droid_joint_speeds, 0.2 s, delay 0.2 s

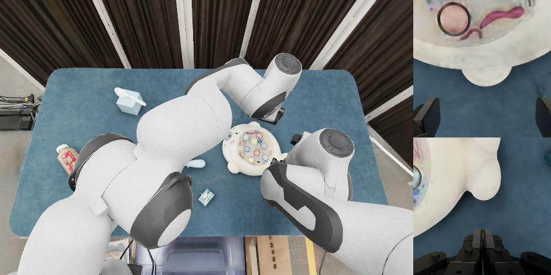R joints 12 -3 -14 -156 -2 153 -23, 402 -264 102, -1 0 -100, -38 -92 0, 1. L joints -25 52 -14 -73 15 127 105, 627 -182 79, 6 -2 -100, 22 98 -1, 72. Camera 219 -11 852, 35 2 -93, 12 -99 2

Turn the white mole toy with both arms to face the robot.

[-0.01, 0.38, 0.06, 0.09, 0.29, 0.27, -0.21, 1.00, -0.02, 0.11, 0.03, -0.05, 0.03, 0.16, -0.03, 0.15]
